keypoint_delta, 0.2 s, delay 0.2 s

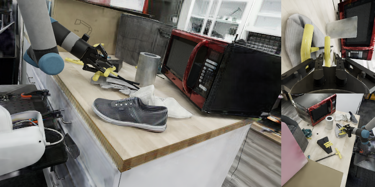R -103 221 793, 89 45 8, 45 -89 -6, 29. Camera 300, 7 36 93, 98 -20 0

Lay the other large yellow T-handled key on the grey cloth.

R483471500483521498492527498
